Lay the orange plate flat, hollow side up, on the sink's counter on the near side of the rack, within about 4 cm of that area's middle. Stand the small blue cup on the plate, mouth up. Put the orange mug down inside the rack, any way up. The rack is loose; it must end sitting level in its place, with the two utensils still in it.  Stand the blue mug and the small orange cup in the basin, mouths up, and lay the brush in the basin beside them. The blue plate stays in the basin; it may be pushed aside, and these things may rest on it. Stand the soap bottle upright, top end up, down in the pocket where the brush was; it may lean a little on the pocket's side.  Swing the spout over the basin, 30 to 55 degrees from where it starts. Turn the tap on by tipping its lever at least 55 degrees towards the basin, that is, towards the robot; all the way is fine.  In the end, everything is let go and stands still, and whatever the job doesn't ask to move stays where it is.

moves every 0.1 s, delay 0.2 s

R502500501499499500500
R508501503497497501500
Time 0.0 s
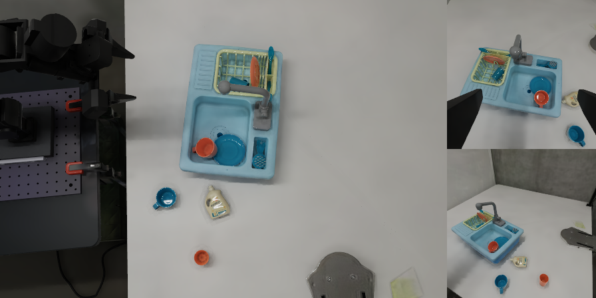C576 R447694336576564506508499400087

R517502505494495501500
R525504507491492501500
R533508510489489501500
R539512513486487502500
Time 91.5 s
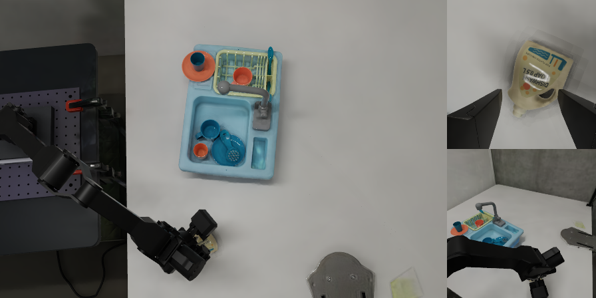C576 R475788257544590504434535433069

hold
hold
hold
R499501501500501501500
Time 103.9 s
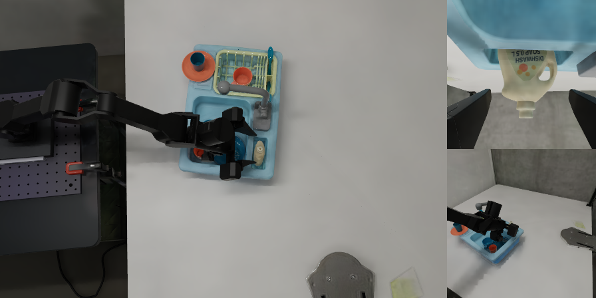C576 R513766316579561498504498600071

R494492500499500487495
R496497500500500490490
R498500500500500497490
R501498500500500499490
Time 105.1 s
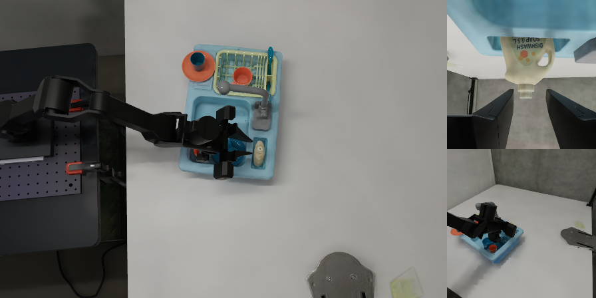C576 R511763316586551497504499600012

R500500500500500500492
hold
hold
hold
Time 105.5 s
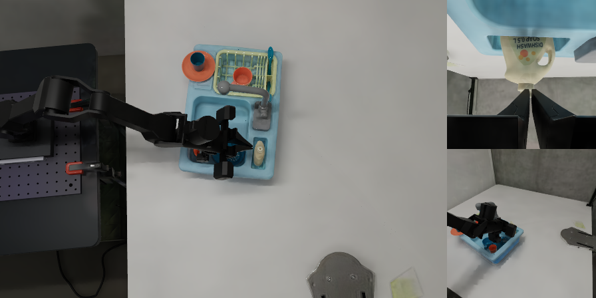C576 R511763316586551497504499600009

hold
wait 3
R503499507499496499500
R509495525498487495500
R513492545497476491500
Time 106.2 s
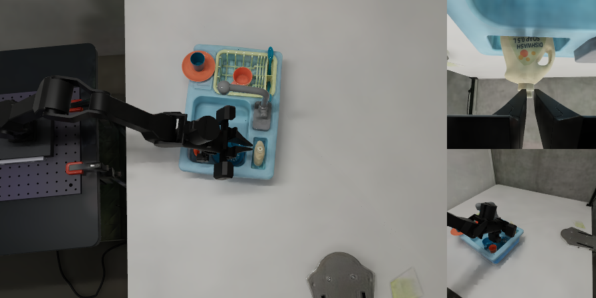C576 R512763316586551498504499600007

R513489556496470488500
R508489553495472487500
R504493536496482491500
R502496515498492496500
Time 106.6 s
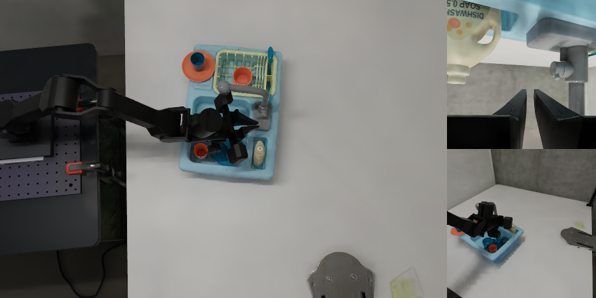C576 R516759336588539528468505594007

R500500503
hold
hold
hold
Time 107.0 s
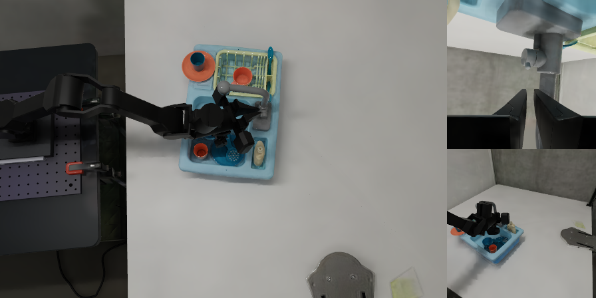C576 R517758340587536533462508592007

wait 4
R504503500500500502495
R508505500500500504495
R510508500500500505500
R510507500500500505500
R506510500500500504500
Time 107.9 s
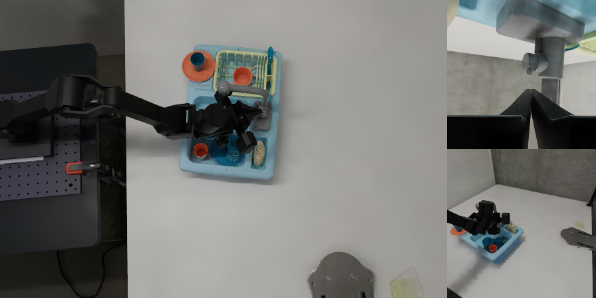C576 R519760340585540533461506592000

R504510499
R500509500
R497505500
R495505500
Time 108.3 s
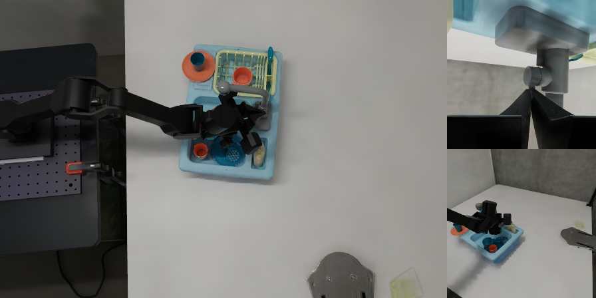C576 R521763340584542534461505592000

R495504500
R495505500
R495507500
R496507500
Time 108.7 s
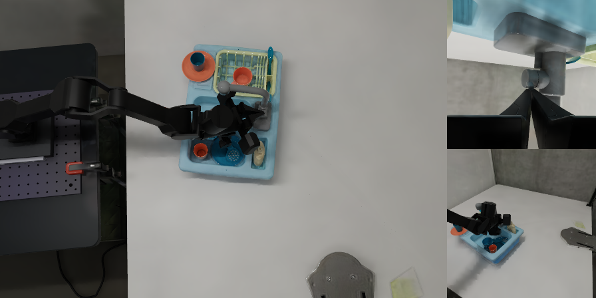C576 R519764340584542534461505592000

R496508500
R497508500
R497509500
R496508500
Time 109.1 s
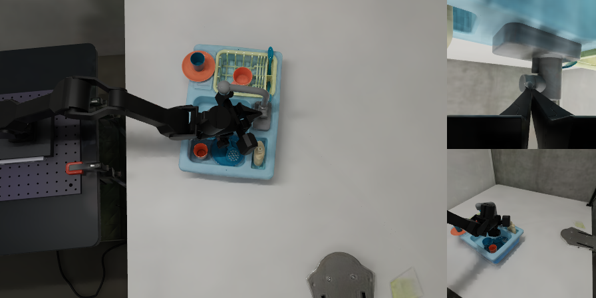C576 R518765340584542534461505592000

R494506500
R494504500
R493504500
R493496500
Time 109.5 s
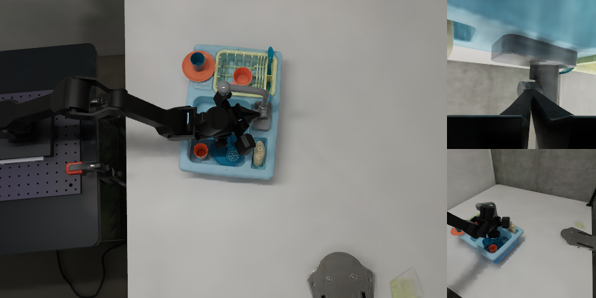C576 R516768340584543534461505592000

R493491500
R492489500500500500540
R492488499499501500540
R491491500499500500540
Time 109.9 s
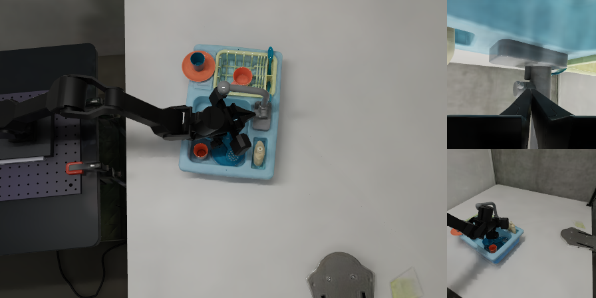C576 R513765340584543534461505592010

R491490501500500500528
R489492502500500500511
R490491502500500500505
R490493503
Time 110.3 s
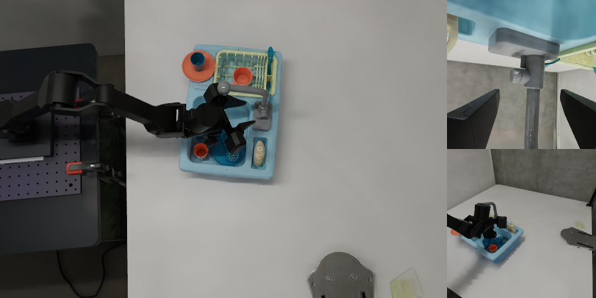C576 R510761341584543533461505592061

R490492503
R489492502
R489492502
R489492502
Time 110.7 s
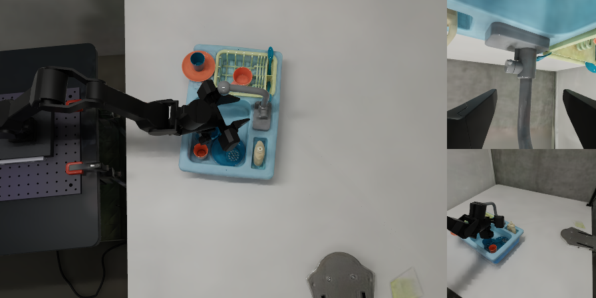C576 R505758342584543533461505592060

R489493502
R489493502
R489492502
R490492503
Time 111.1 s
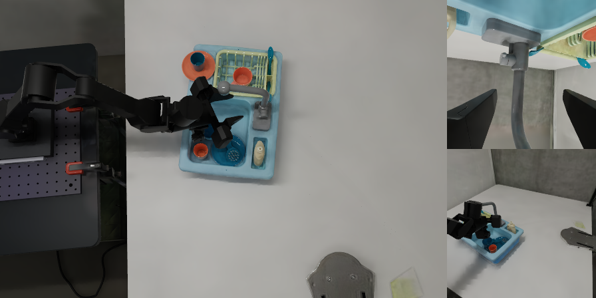C576 R501755343584543533461505592060

R490492502
R489492502
R489492503
R494495501
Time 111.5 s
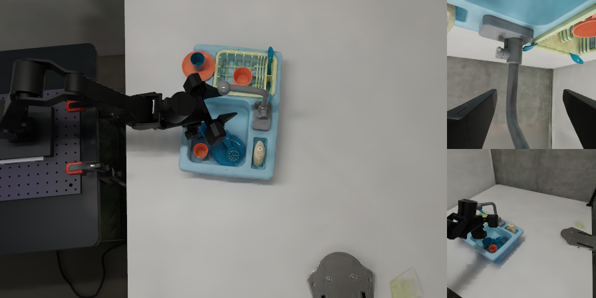C576 R497752344584543533461505592060

R498499500
hold
hold
R499495501500502500500
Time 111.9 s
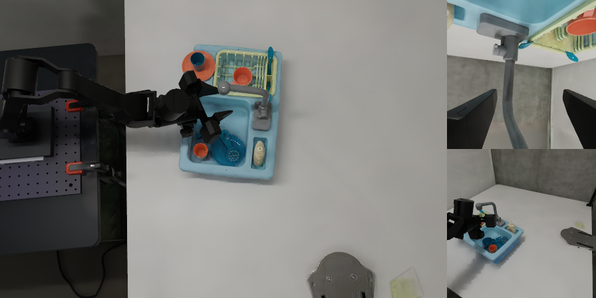C576 R495751344584543533461505592060

R495483503499507500500
R488469505498513499500
R481460505498517498500
R476459503499518497500
R476466500499516497500
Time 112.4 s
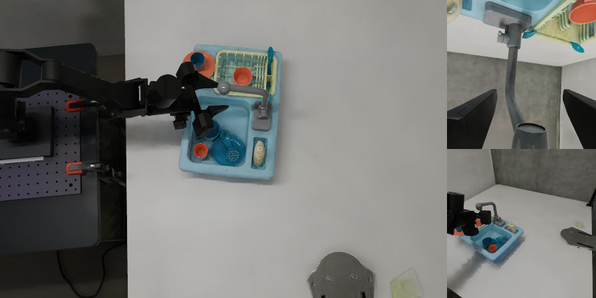C576 R491740346588543519475509596060

R483478499500511498500
R492491498500505500500
R498497499
hold
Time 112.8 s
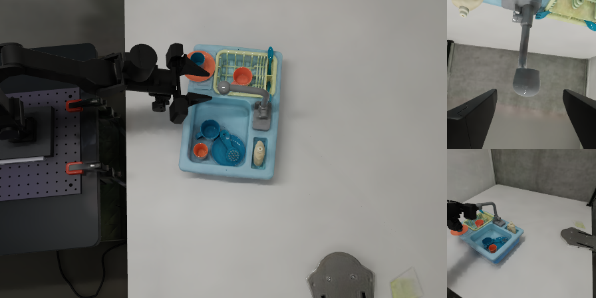C576 R484730346591540504491510599060

hold
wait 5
R505501498499500505500
R510502496499501511500
R512504496498501513500
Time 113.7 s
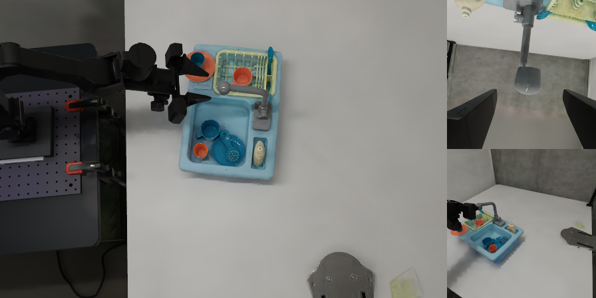C576 R485730346590542504491510599060

R513505497498501511500
R512507499499500506500
R512507499
R512508501
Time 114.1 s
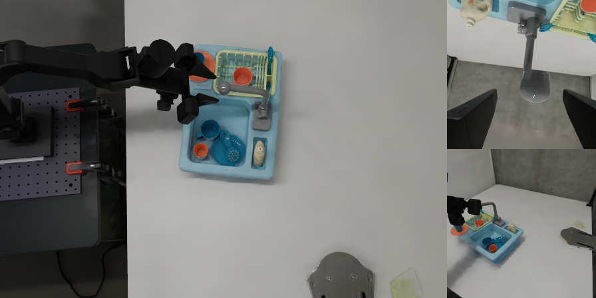C576 R490731344583555502490511599060

R512508501
R509507497
R507505493501499500500
R504503489502499500500
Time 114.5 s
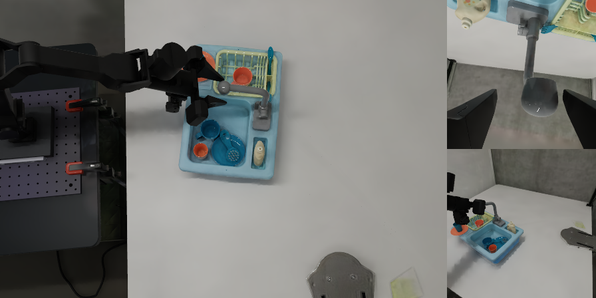C576 R494734344583555502490511599060

R502502487502499501500
R501501486502499501500
R501501486502499500500
R503501487503498500500
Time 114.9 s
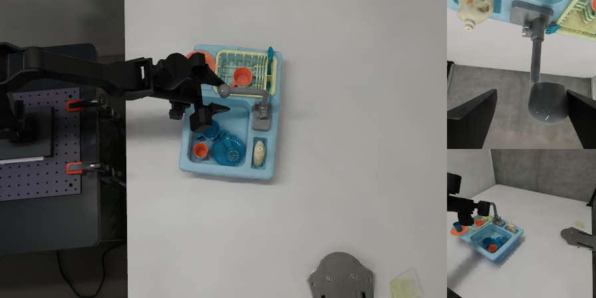C576 R495735339583556505489508599060

R504501487503498500500
R505501487503498500500
R505502488502498501500
R506501488502498501500
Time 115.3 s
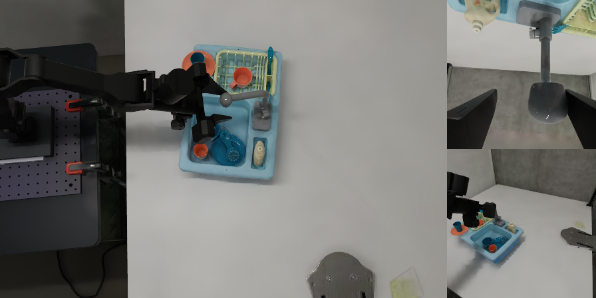C576 R497735334583555509486503599060

R506501488503498500500
R507502489503498500500
R508501489503498500500
R505501493
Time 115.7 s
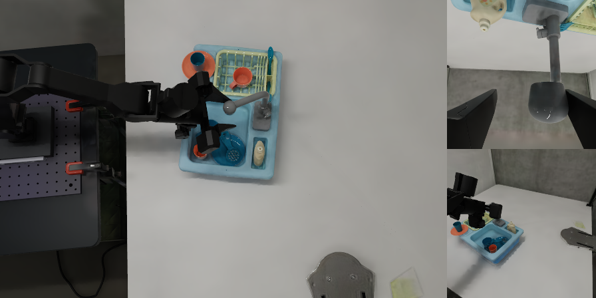C576 R499735329583555514484499599060

R505501494
R506501493501499500500
R506501494
R500498497
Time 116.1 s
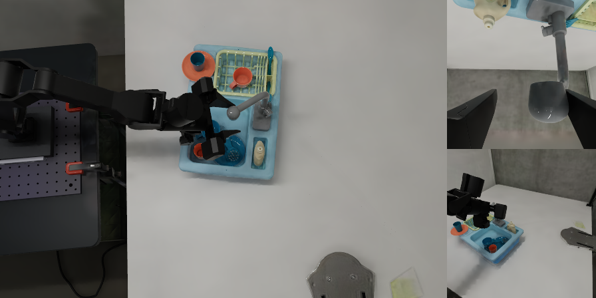C576 R502735326582554516483497598060

R496494499
R494491501
R494492501
R494492501
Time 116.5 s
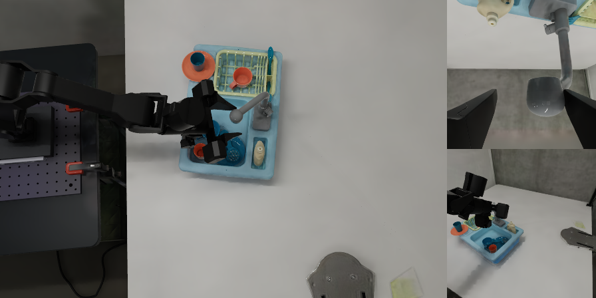C576 R501733325582554517482497598060

R494492501
R494492501
R494491502
R496496501
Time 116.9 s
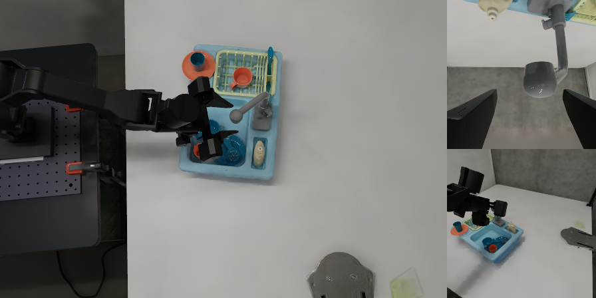C576 R499729325582554517482497598060

hold
hold
hold
R496498502500499501500
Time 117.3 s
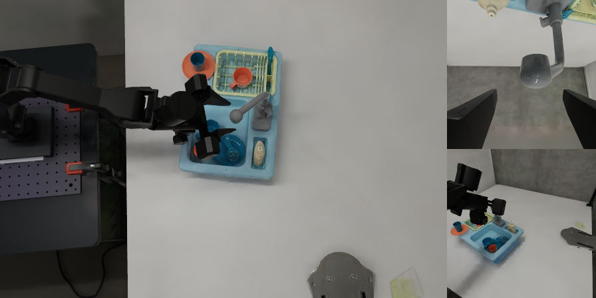C576 R498728326582554517482497598060

R485489509499500502500
R470478516497500503500
R456471522496500504500
R445470521494500505500
R438473519494501505500
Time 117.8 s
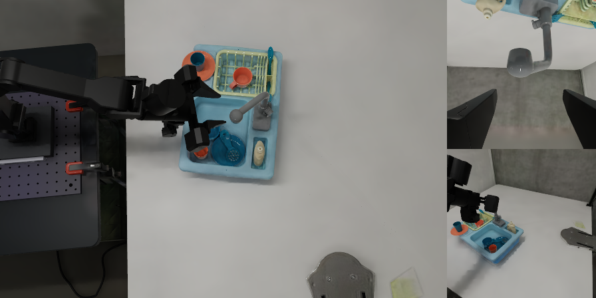C576 R488720331580558515482499598060

R437478515494500505500
R442485511494500504500
R453490507495500503500
R470495503497500502500
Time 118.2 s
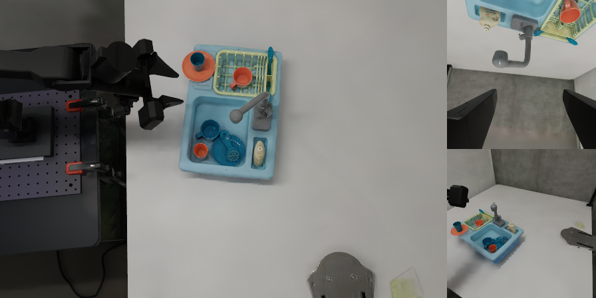C576 R463710338576564510481507598060

R488498501
R497500500
hold
hold
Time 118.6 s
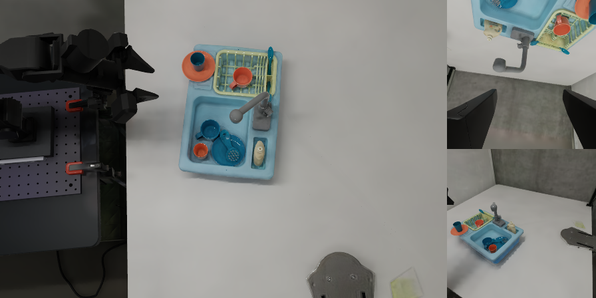C576 R456708339575565508481509598060

hold
hold
hold
hold
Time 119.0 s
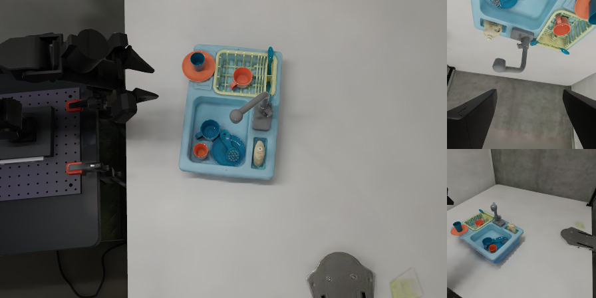C576 R456708339575565508481509598060

hold
hold
hold
hold
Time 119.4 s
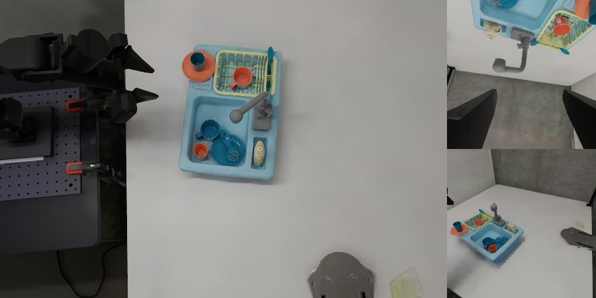C576 R456708339575565508481509598060

hold
hold
hold
hold
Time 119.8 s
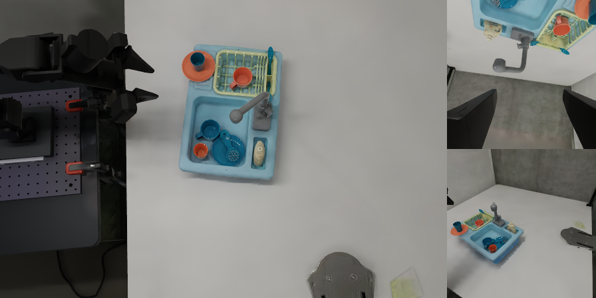C576 R456708339575565508481509598060

done
